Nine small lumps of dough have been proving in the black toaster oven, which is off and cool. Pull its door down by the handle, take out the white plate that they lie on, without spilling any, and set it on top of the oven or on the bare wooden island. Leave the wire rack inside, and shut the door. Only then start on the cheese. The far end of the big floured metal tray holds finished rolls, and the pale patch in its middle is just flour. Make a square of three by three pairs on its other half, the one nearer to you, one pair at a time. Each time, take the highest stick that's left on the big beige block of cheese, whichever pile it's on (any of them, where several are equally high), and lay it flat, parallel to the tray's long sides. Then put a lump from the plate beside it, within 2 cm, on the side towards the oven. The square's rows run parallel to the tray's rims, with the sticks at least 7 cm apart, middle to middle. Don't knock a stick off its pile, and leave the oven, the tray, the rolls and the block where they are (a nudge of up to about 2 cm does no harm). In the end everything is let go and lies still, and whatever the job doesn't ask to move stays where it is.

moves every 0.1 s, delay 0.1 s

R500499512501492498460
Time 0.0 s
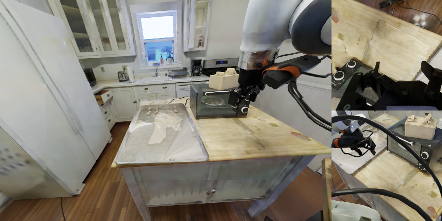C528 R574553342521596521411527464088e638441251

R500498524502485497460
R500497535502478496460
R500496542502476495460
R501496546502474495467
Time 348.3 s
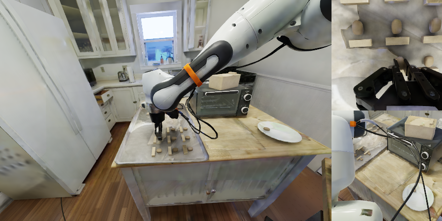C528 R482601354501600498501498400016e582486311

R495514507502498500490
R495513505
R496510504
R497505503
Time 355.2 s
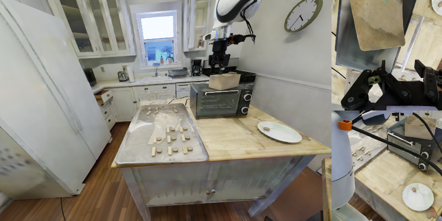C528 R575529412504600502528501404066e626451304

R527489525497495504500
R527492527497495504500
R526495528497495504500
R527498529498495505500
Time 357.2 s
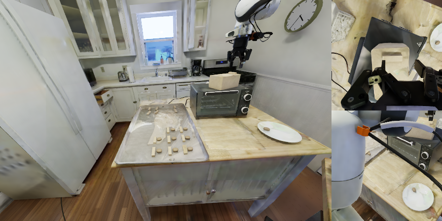C528 R612526432504600501536500407066e635456313

R494500511499499504500
R492500509499499504500
R491500508499499504500
R491500508499499504500
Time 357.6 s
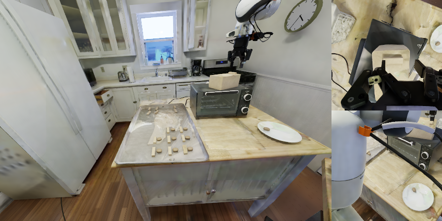C528 R613526433503600501536500407066e635457314

R491500508499499504500
R492500508499499503500
R493498507
R494497505
R495496502
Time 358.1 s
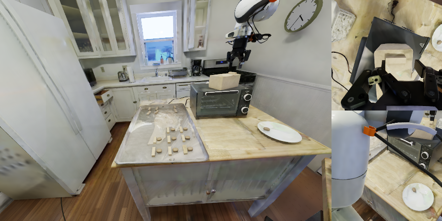C528 R612527434501600500536499407066e635459316

R497497500
R499498499
hold
R502500499
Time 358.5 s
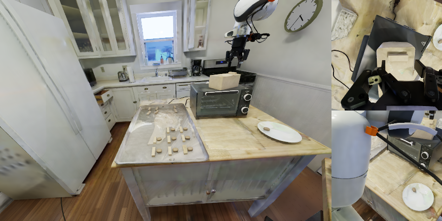C528 R611526435500600500537500407066e635459317

R502501499
R502501499
R502501499
R502501499
R502501499
R502501499
R502501499
R502508499
R502514499
R502518499
R501518501
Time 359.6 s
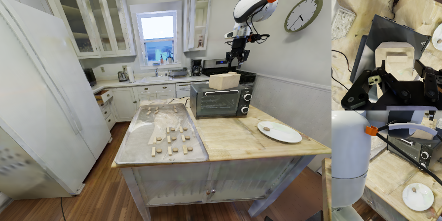C528 R611528434501600499537498407066e635459317

R501515502
R501513503
R501511503
R500510504
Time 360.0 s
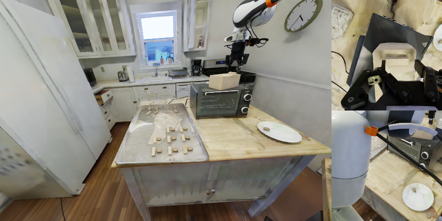C528 R611533433501600498537498407066e635459317

R500510504
R500508504
R501505504
R501503504
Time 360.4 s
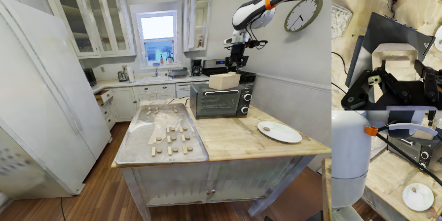C528 R611535433501600498537498407066e635459317

R501501504
R501501504
R500501504
R500501503
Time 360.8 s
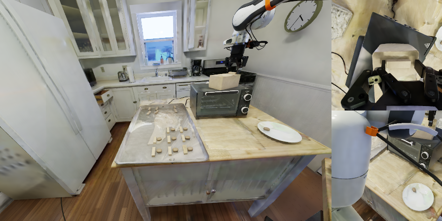C528 R611535434500600499537499407066e635459317

hold
hold
hold
R501498499
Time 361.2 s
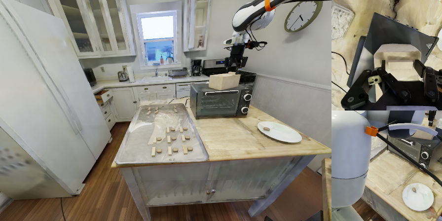C528 R611536435500600500537500407066e635459317

R501498499
R501498499
R501498499
R501499499
R501499499
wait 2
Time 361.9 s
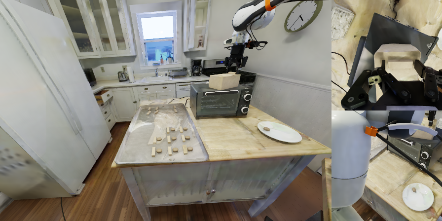C528 R611535435500600500537500407066e635459317

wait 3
R500500499500500500460
R500500499500500500460
R500500500500500500460
R500500500500500500460
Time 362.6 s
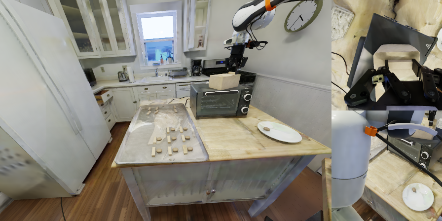C528 R611535434501600500537500407051e635459317

R500500500500500500460
R500500500500500500460
R500500500500500500460
hold
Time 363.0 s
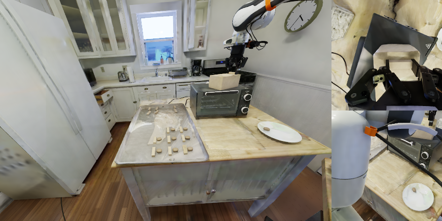C528 R611535434501600500537500407051e635459316

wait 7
R494480498
R489461495
R475461489
R462469485499501501490
R454484482
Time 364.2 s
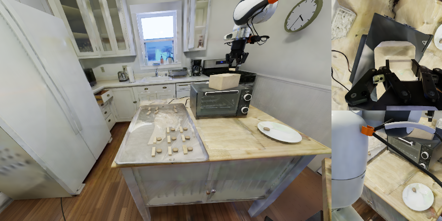C528 R607526432501600502536501407051e634457314

R451495481498502502490
R452501480498503502490
R454502479498504502490
R454502478499504502490
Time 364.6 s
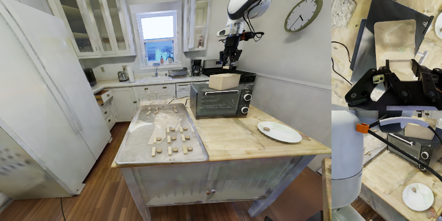C528 R593525427501600501534501406051e630456312

R453502478499503502490
R453502479500503502490
R453505480500503502490
R454507481500504502490
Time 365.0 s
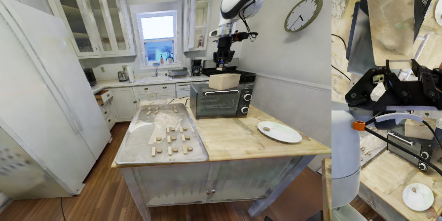C528 R579525421500600500531500405051e627455310

R455509481500504502490
R455511482501504502490
R455513482501503502490
R456514482501503502490
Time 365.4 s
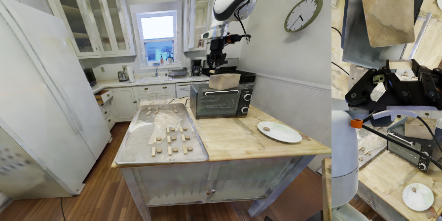C528 R566529415499600501527501404051e624455309

R458516482500503502490
R459518483501503501490
R459520484501503501490
R459523486501503501490
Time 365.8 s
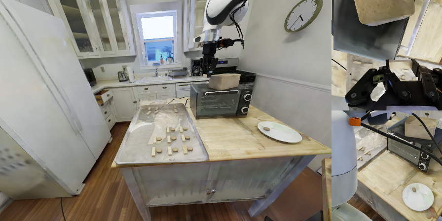C528 R554533408499600501524501403051e621455308

R458526487500504501490
R459528488500504501490
R458530490500503502490
R458530490501503502490
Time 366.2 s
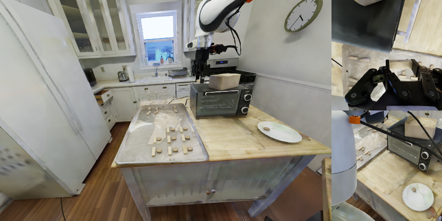C528 R543541402498600501521501402051e617456308

R459530490501503502490
R459530490501503501490
R458530489500503501490
R457530489500503501490
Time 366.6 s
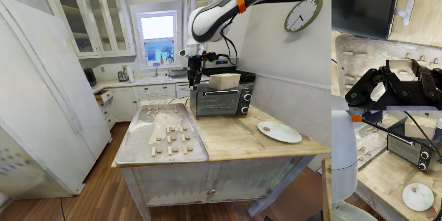C528 R532549398498600502518502402051e613458309

R457530490500504502490
R456530491500504502490
R456529492500504502490
R456529492500504502490
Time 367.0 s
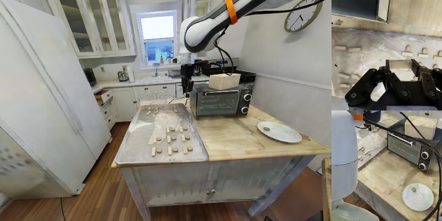C528 R521557392497600502515502401051e608462311

R454529493500503502490
R454529493501503501490
R454530494501504501490
R453530494501504501490
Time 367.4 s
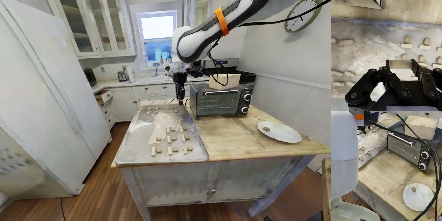C528 R510565386497600503512503401051e603466313

R454530495500504501490
R455531495500504501490
R454531496500504502490
R455532496501504502490
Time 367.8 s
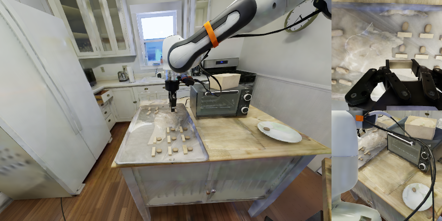C528 R499573381496600502509503400051e596473314

R454533496501504501490
R454533495501504501490
R454533495501504501490
R457537496501504501490
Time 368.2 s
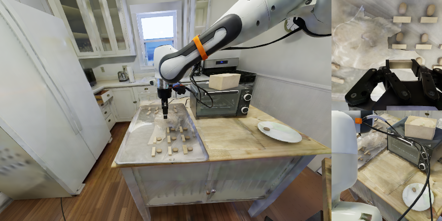C528 R488581376495600503505503400051e589480315

R460540498501503501490
R465541500
R473533503
R480531506
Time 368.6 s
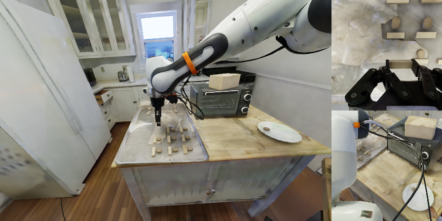C528 R479591373495600503504503400051e583489315

R485528508
R489527508
R490525508
R491523507
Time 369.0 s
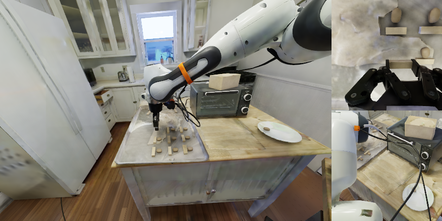C528 R477597373494600502504503400051e580494315

R492520506
R492518506
R493517505
R493516505
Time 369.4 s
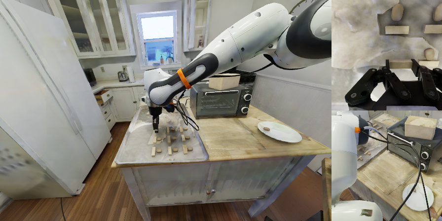C528 R476601373494600502504503400051e579497316

R494516505
R494514506
R495511506
R495509506
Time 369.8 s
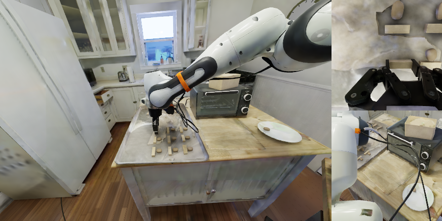C528 R476603373494600502504503400051e579499316

R495508506
R495507506
R495508506
R496507504
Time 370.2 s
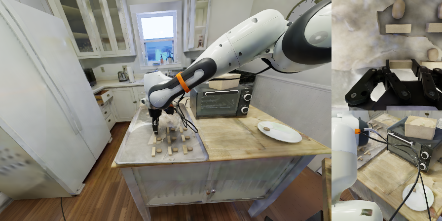C528 R475604373494600503503503400051e578500316

R497505503
R499502502
hold
R502498500
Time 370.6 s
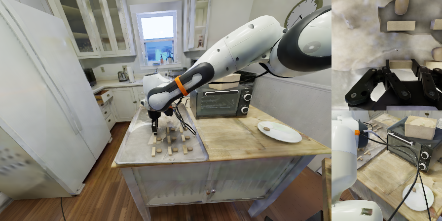C528 R474606374494600504503504400051e577502315

R502498499
R503498498
R503499498
R502499498
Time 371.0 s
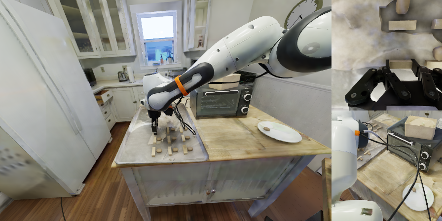C528 R474605374494600504503504400051e577503315

R502499498
R501499499
R501498499
R501498499500500500514
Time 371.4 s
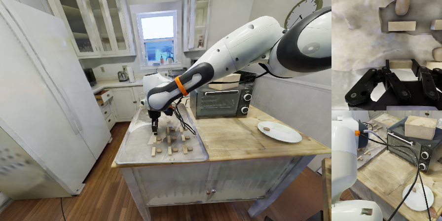C528 R474605374494600504503504400051e577503315

R501498499500500500512
R501498499500500500512
R501498499500500500507
hold
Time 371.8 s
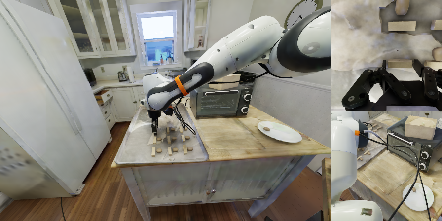C528 R474605374494600504503504400063e577503315

hold
R501501498
R502501498
R502501498
hold
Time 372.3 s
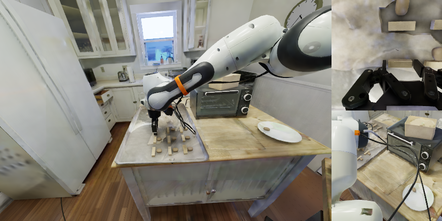C528 R474605374495600504503504400063e577502315

hold
R502478501
R505457501
R518452500500501500500
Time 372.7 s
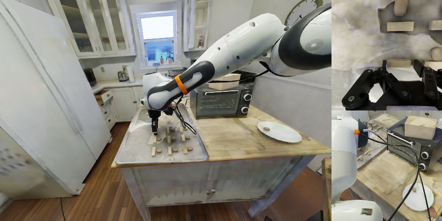C528 R474603374494600504503504400063e578500315

R532456497
R540467495498502499500
R548483493497504499500
R550493491497505501500
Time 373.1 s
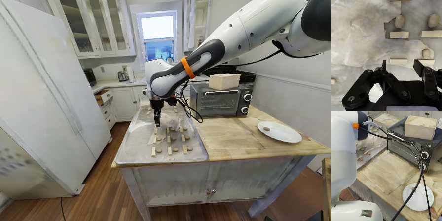C528 R481590375496600506501506400063e583488315

R549500490498505502500
R549501489498505502500
R548500488498506502500
R546497489498506503500
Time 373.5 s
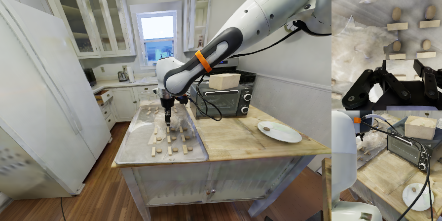C528 R497590375499600505497505400063e591477314

R545496490498506503500
R545495491498506504500
R543495491498506504500
R543495492498506504500
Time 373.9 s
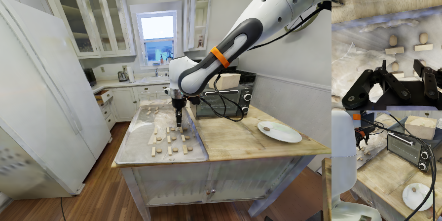C528 R514591373500600504491504401063e600467312

R542494492498506504500
R540494493499506504500
R539494494499506504500
R539494495499506504500
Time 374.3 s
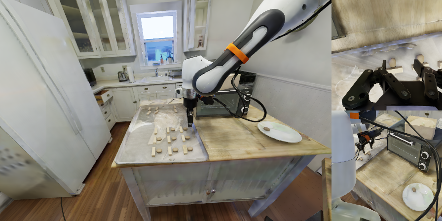C528 R530592371501600503484503401063e607460309

R538494497499506504500
R538493498500505504500
R538493499500505505500
R536493500500504505500
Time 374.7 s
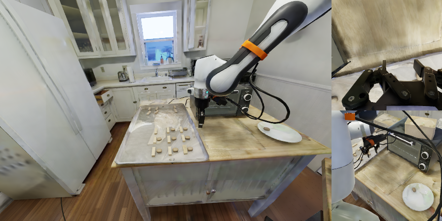C528 R544592369502600502477502403063e613455305

R537493501500504504500
R537493502500504504500
R536493502501504504500
R536493503501504505500
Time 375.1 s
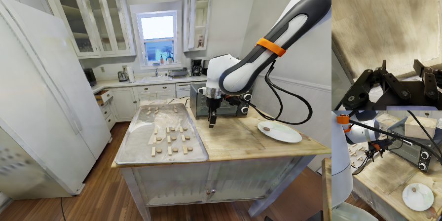C528 R559592368502600501471501404063e619451301

R536493503501503504500
R535493504501503504500
R535493505501503504500
R535493506502504504500
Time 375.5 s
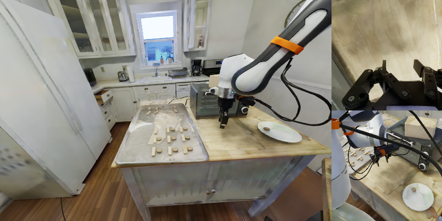C528 R574593366503600500466501406063e623448297

R535493507502503504500
R536494508502503504500
R536494508502503504500
R535494509502503504500
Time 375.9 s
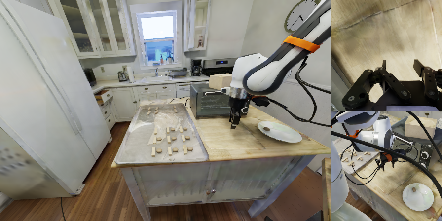C528 R589594365503600499460500408063e627446293

R535493510502504504500
R536493510503504504500
R536493511503503504500
R537494511503503504500
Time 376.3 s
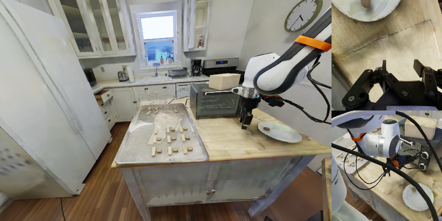C528 R603594363503600498455499411063e630444290

R537494512503503503500
R537494513503503503500
R538494513503503503500
R538494514503503503500
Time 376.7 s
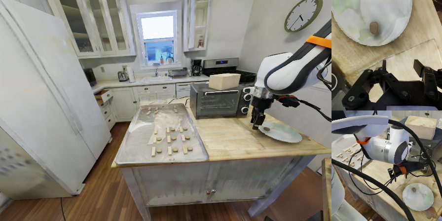C528 R617595362503600497450499414063e633443287

R536494515503503503500
R525494516504502503500
R520494517504500503500
R516494517504499503500
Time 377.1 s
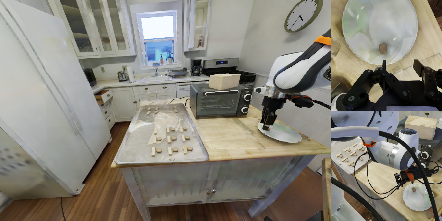C528 R628595361503600496446498416063e636443286

R515493517504498503500
R514493518504498502500
R512493519504498502500
R509493519504498502500
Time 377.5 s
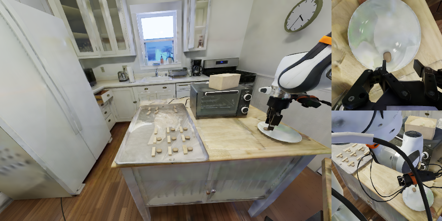C528 R633595360502600496445498416063e637443286

R508494519504497502500
R508494519504497502500
R508494519504497502500
R508494520504498502500
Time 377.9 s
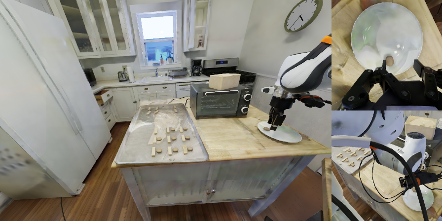C528 R636595360502600496445498416063e638443286

R505493520504498502500
R502493520505498502500
R500493520505498502500
R499493520504497502500
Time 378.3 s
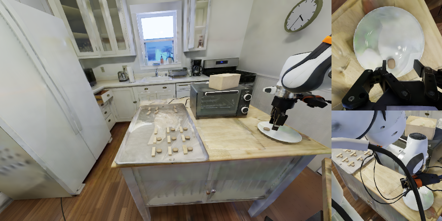C528 R637595360502600496445498416063e638443285

R499493520504497502500
R499493520504498502500
R500494518503498502500
R500496514
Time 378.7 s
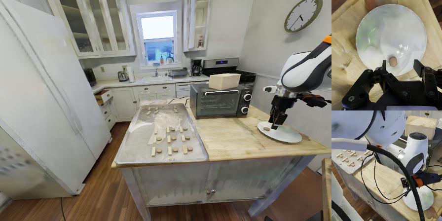C528 R637594362501600499446499416063e638443285

R500498509
R499501504
R499503501
R499504499
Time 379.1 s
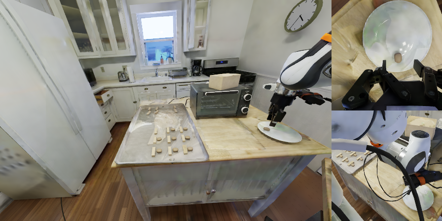C528 R638593365500600501447501415063e638443285

R499504499
R499503499
R499502500
hold
